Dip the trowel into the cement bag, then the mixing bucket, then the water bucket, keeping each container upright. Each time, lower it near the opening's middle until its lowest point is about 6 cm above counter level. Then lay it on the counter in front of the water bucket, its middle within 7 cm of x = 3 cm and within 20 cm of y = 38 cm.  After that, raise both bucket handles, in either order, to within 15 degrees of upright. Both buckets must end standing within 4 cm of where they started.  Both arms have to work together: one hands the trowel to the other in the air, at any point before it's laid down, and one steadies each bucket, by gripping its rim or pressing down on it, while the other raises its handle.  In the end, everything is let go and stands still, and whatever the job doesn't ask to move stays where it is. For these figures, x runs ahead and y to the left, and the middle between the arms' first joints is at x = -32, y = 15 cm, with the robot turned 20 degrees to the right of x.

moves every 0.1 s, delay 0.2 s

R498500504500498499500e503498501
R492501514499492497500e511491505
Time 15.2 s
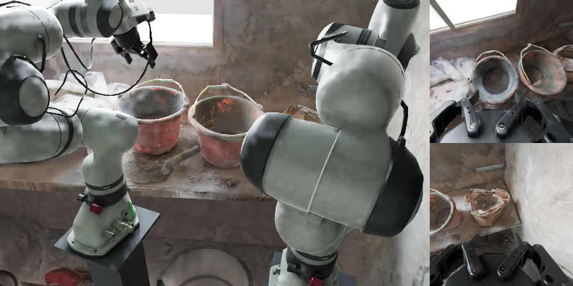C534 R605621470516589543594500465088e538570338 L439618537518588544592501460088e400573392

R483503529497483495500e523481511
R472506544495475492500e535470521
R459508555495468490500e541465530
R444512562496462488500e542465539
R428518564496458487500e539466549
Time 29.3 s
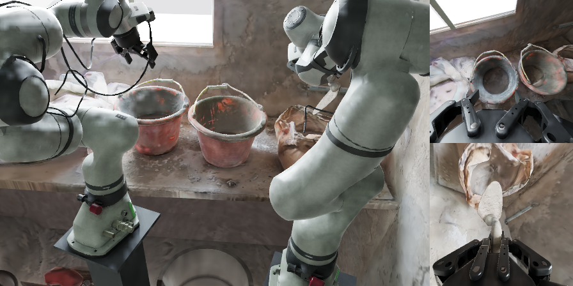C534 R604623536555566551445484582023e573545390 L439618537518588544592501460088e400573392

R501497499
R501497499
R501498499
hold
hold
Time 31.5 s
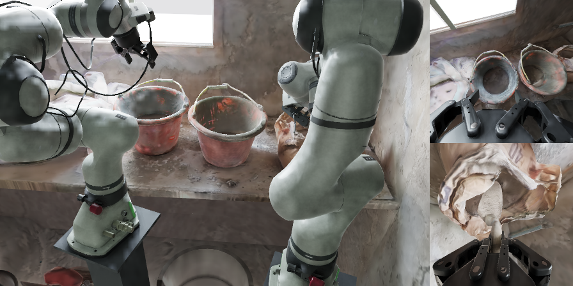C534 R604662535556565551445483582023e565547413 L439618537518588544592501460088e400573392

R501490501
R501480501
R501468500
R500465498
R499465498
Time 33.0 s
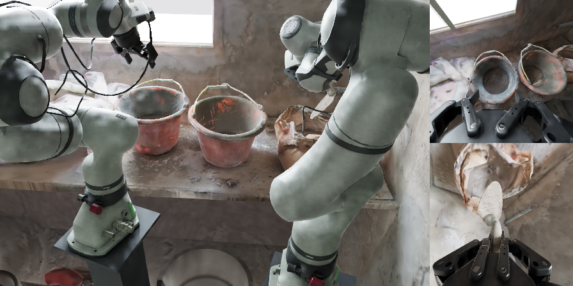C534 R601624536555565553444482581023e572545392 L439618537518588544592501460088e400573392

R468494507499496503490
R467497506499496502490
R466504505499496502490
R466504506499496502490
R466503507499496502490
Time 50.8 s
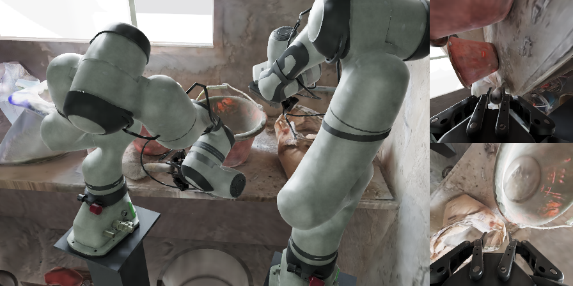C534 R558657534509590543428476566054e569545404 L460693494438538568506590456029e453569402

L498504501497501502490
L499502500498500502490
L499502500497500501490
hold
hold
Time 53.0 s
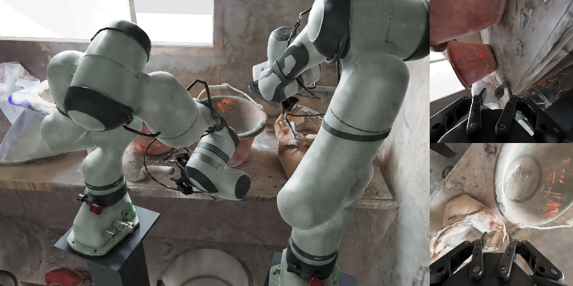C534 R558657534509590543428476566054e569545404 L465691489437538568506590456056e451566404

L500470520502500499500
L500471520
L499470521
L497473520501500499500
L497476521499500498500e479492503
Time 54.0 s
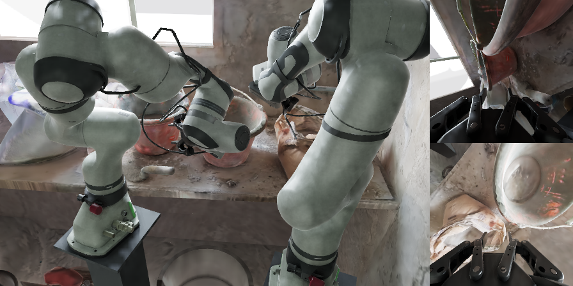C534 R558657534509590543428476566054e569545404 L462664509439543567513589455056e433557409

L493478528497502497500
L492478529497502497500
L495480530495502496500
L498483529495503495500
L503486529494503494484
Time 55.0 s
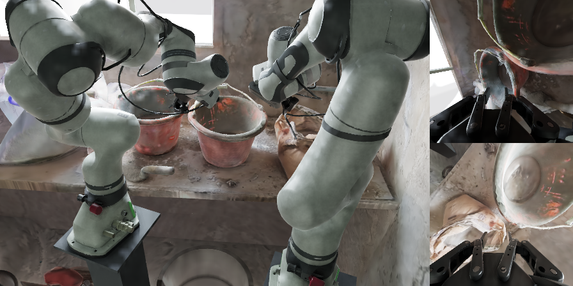C534 R558657534509590543428476566054e569545404 L462650537454567558525573436040e427554414

R494501495499502501500 L523497528489503491500
R489502491499503502500 L524498527489503491500
R480503485498505503500 L525499529489503491500
R476503480498506504500 L524499528489503490500
R473503478497507504500 L524498527488503490500
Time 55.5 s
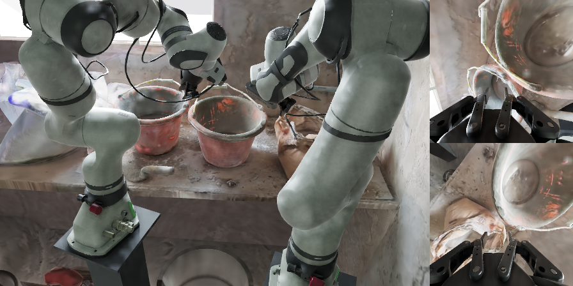C534 R553658530508591541432475569054e569545403 L473651551470584545532553422040e428547434

R473504478497507504500 L524497528489504491500
R473504478497507504500 L525498527489504491500
R472504478497507504500 L525498526489503491500
R473504477497508504500 L524497527488503490500
R474504479497507504500 L523497526489503491500
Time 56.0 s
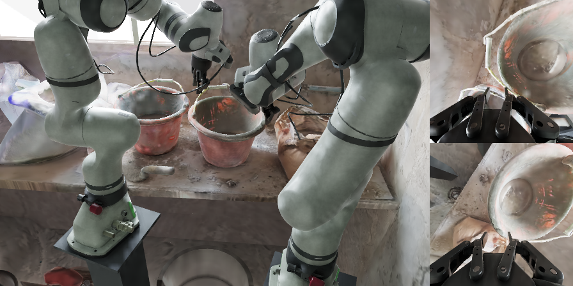C534 R539660519506594535443475578054e570545399 L485652565489596527535530411040e429545454

R484502487498504502500 L514497516493503495500
R489501491498503502500 L512497513495502496500
R491501492499503502500 L512495512495502495500
R488501490499503502500 L513496516494502495500
R492501491 L508498514495501497500
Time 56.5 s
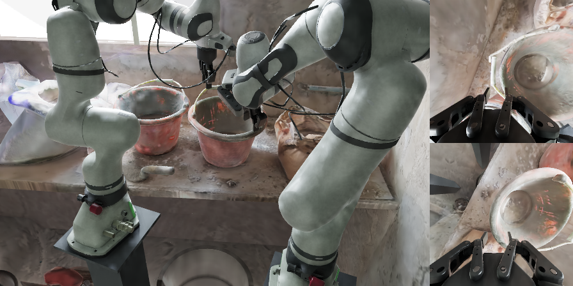C534 R530661513504595530451476584054e570545398 L494652573502599514534512407040e431547469

R496500495 L508497509497501497500
R497500497500501501500 L507495507497501497500
R497500497 L505496507497501498500
R497500497499501500500 L504497508498501498500
R497500497 L505497508498501498500
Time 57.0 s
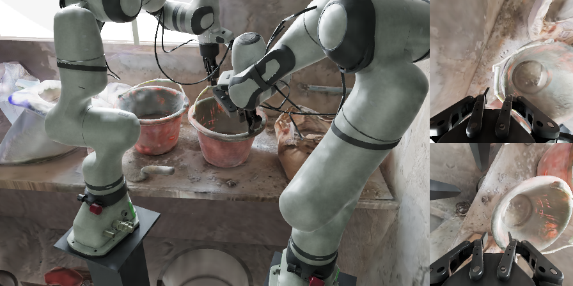C534 R528662510504595530454475585054e571545397 L497652578507600506533503406040e432549476

R498500498 L503497505
L503497505
L503496505500501499500
L502496504
L500497503
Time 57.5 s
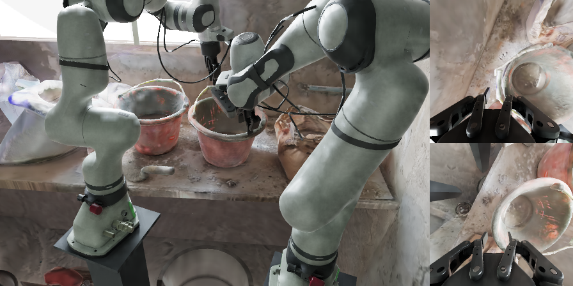C534 R527662509504596529454476586054e570545397 L499652580510599504532500405040e432551480

L499497501
L499496501
L499496501
L499497501
hold
hold
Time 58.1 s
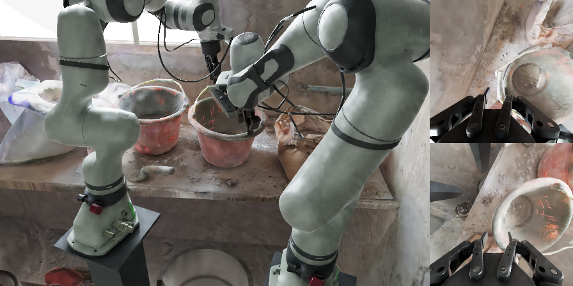C534 R527662509504596529454476586054e570545397 L499652581510599504532500405040e432551480

hold
R500503501 L500503500
R501506502 L501507500
R501514505 L501515501
R502520508 L502520503500499500500
R502522508 L502519502
R501519508 L502514502
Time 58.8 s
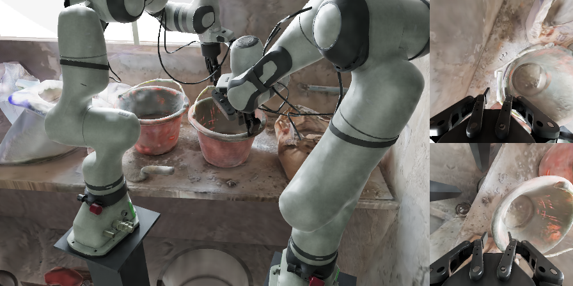C534 R527667511505596529454476586054e568545400 L500656581510599503532500405040e432551482

R500511505 L501506500
R500507504 L501503500
R500502502500500501460 L501501501501499500460
R500501501500500501460 L501501501501499500460
R500500501500500500460 L500501500500499500463
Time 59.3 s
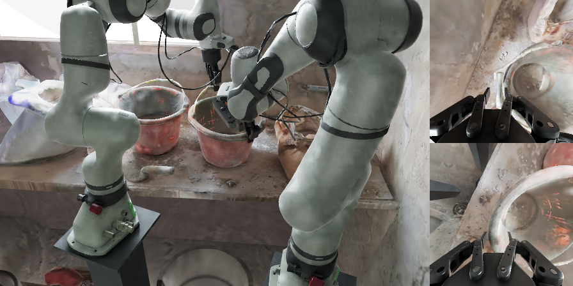C534 R528673513504596529455476586051e563545405 L500660581510599503533500405037e433552484

R499500500500500500460 L500501500500500500473
R500500501500500500468 L499501503501500500483
R501501498499500500476 L499501505501500500484
R501502498499500500476 L499502505501500500484
R501502498499500500476 L499502505501500500484
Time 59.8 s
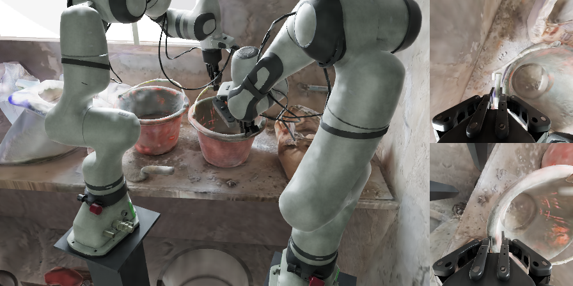C534 R527673513504595530455475586024e563545405 L500660580510600502533499406016e433552483

R501502498 L499498504
R501502498 L499494503502500500490
R501502498 L501483500504500501490
R501502498 L502473497505500501490
R501502498 L504465492506499501490
R501502498 L505466490506499501490
R501502498 L503480494504499501490
R501502498 L504480491504500501490
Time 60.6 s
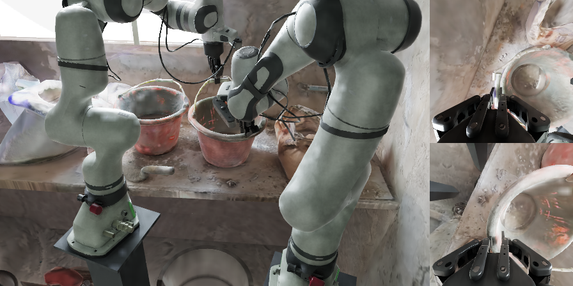C534 R527673513504595530455475586024e563545405 L502648576508599510533507406015e432549475

R501502498 L505477488504500501490
R501502498 L508469480506500502490
R501502498 L509468476506499502490
R501502498 L509476476506499501490
R501502498 L510479476505500501490
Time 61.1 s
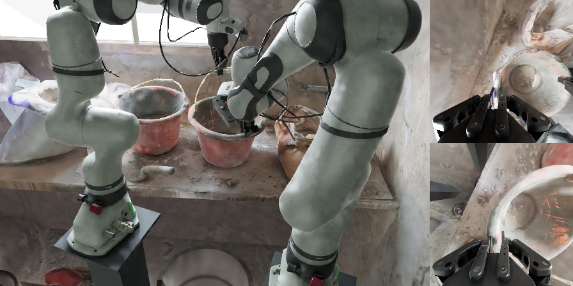C534 R527673513504595530455475586024e563545405 L505636568504598517532515406014e431546463

R501502498 L511481472505500501490
R501502498 L512483470505499501490
R501502498 L511488470505499500490
R501502498 L511492473504500501490
R501502498 L508496479503500501490
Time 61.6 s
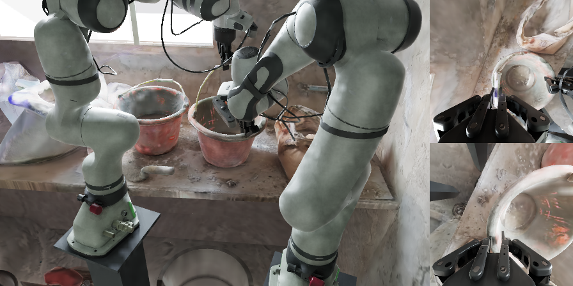C534 R527673513504595530455475586024e563545405 L510627555502596526531525408014e430545450

R501502498 L507498483
R501502498 L507500484501500500490
R501502498 L507500484
R501502498 L506501486501500500490
R501502498 L505502488
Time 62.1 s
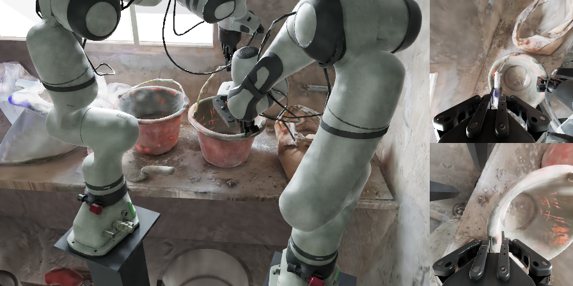C534 R527673513504595530455475586024e563545405 L513625547500595531531529410014e429545443

R501502498 L505502490501500500490
R501502498 L504502492
R501502498 L504502492
R501502498 L504502491
R501502498 L505502491500500499490
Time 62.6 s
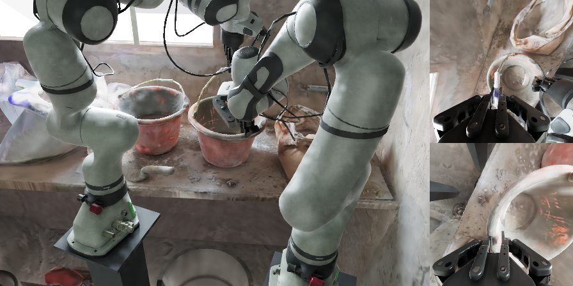C534 R527673513504595530455475586024e563545405 L514624544499594533531531410014e428545440

R501502498 L504502492
R501502498 L503503495
R501502498 L503503497
R501502498 L503503497
R501502498 L503503497
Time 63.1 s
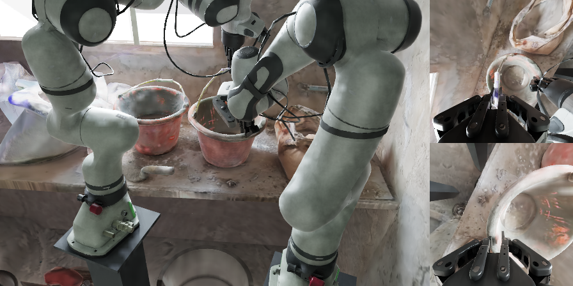C534 R527673513504595529455475586024e563545405 L515624542499594534531532410014e428545439

R501502498 L503503497
R501502498 L503503497
R501502498 L503503497
R501501498499499499532 L503502497499500499530
R501501498499499499532 L503502497499500499530
R501500498499499499532 L503501497499500499530
R499498501501500501524 L501499499500500500521
R495490499501500501515 L498490498500501500512
R492483497500500500506 L496481496
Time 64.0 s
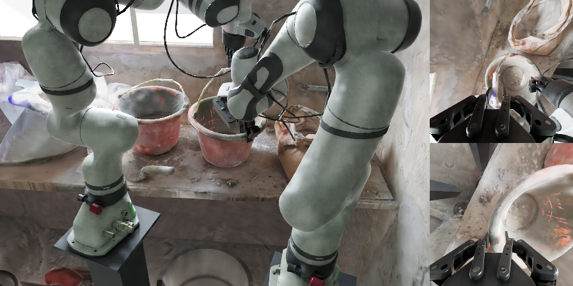C534 R528673513504596529454476586049e563545405 L515625541500594533531531410041e428545438

R485475495 L489474498497504501500
R480471496 L484475502495506502500
R473478498501500499500 L478484513494508502500
R470484500 L475492517494510502500
R467489502501500499500 L475500519493510501500
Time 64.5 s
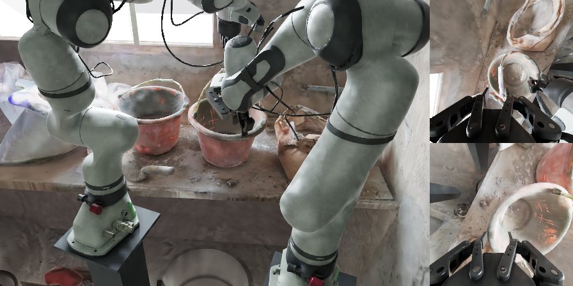C534 R519662511504596529454476585056e566545401 L509614543500596528522528406044e426545438

R466488503 L475501520493509501500
R466488503500499498500 L477503520495507501500
R467489504 L477505519496506502500
R467491506 L478509520496506501500
R467492507501500499500 L478512522496505501500
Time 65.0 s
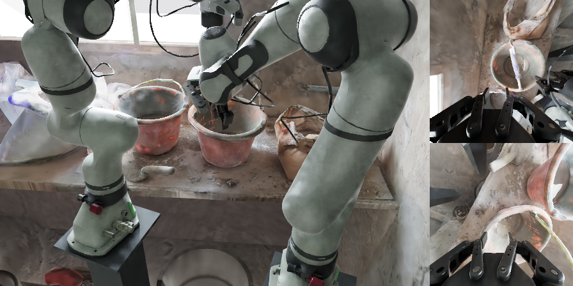C534 R502657511505595530452476584056e560545403 L496616553500598519506519402044e425545443

R468494509 L479515523497504500500
R467496510 L481516522498504500500
R468499513500499499500 L480516521499503501500
R468500514 L479516522498503501500
R468502516 L480517523498504501500
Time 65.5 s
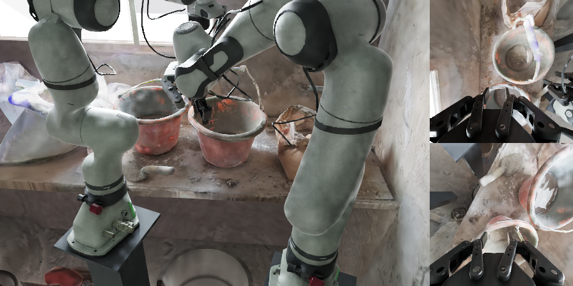C534 R486655515506595531451476584056e549547409 L484624564500599513499513401044e425544451

R468503517501500499500 L480516524498504500500
R468504518 L480516523498503500500
R468504517 L479516522498503501500
R469503518500499499500 L479516523498503501500
R468503518 L480516524499504501500
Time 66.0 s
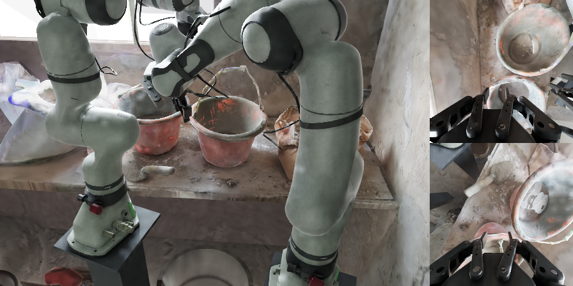C534 R469657522507594532450475583056e536552417 L473633575499600509492509401044e426545460

R471504515 L480516523498504500500
R475503514 L479516523498503501500
R485501509 L479516523498503501500
R490499506 L480516524498503501500
R496499502 L480516523498503500500
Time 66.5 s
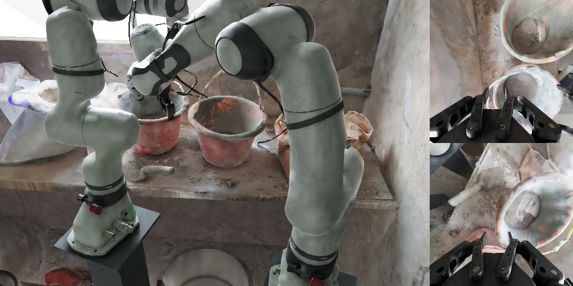C534 R457660529508594532449476583056e526558423 L462642586498600505486505401044e426547471

R497499501 L480515522498503500500
L488509514
R498499501 L492507511500502501500
R499499501 L492506511500502501500
R499499501 L489508512499502501500
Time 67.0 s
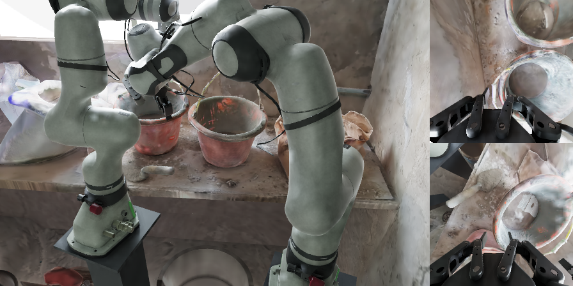C534 R456660530508594532449476583056e525559424 L454649595498600503481502402044e426550480

L490507512
L495502506
L496501504
L495502504499501500500
L494504506
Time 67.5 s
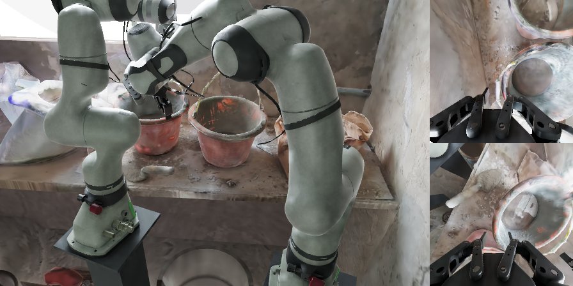C534 R456659530508594532449476583056e525559424 L450652599497600502479501402044e426552485

L495504506
L496503505
L497501503
L498500503500501500500
L499501503
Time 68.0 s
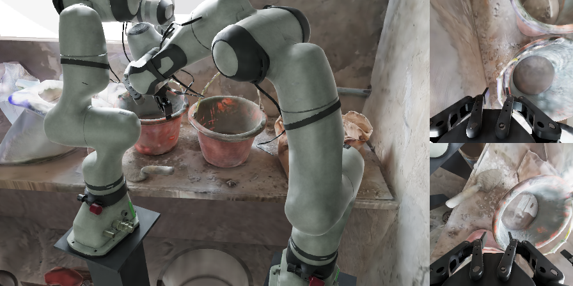C534 R456659530508594532449476583056e525559424 L448654601497600501478500402044e425553487

L499500503
hold
hold
hold
hold
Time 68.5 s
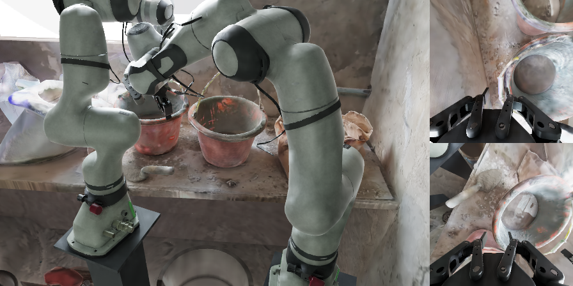C534 R456659530508594532449476583056e525559424 L447654602497600501477500403044e425553487

hold
R500504500 L499504498
R501509501 L499508497
R502518503 L499515496
R502523504 L499519498
R501521505 L499518499
R501515504 L500514501
R501507503 L500506501
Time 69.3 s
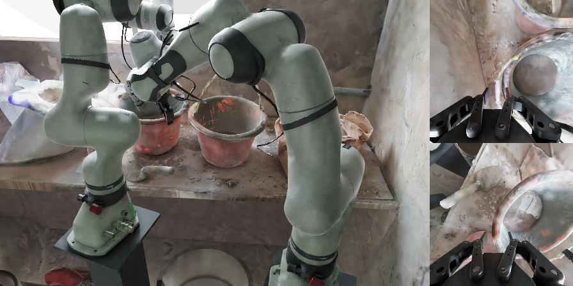C534 R456668531508594532449476583056e523561426 L447661600497600500477499403044e425553488

R500503501 L500502500
R499501500501500500460 L500501500500499500460
R499500500501500499460 L500501500500499500460
R500500500501500499460 L500501500500500500460
R501500500500500500460 L500501500500500500469
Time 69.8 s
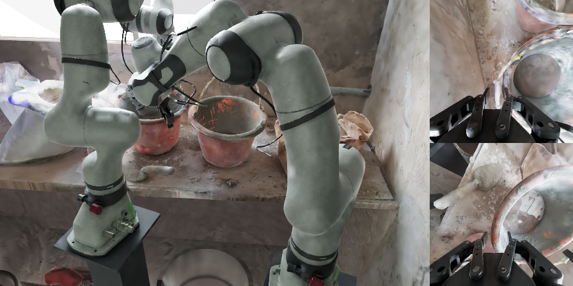C534 R456670532508594532449476582043e522562427 L447662600497600500478499402031e425554489

R501500501500500500466 L500500500501500500479
R500500501500500500476 L501500502501500500485
R500500502500500500476 L501501502501500500485
R500500502500500500476 L501501502501500500485
L501497502
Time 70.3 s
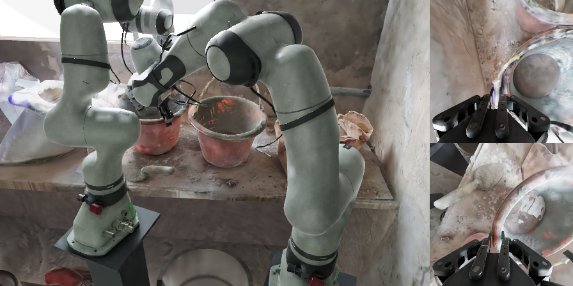C534 R456670532508594532449476582024e522562427 L447663600497600500478499403015e425553487

L501493501
L500482498502500499490
L500471495
L499463490503500499490
L499463488
L499479492
L499479490501500499490
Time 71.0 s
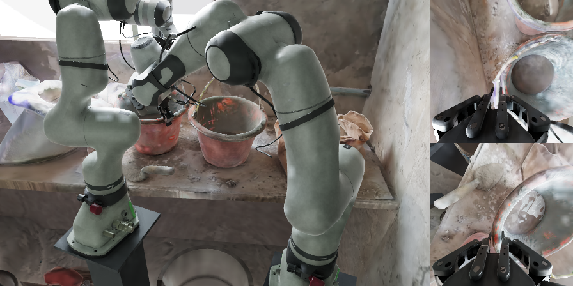C534 R456670532508594532448476582024e522562427 L446650597497600504478504403016e425550480

L498475486503500499490
L498477487
L498476483
L498479483501500499490
L498482485
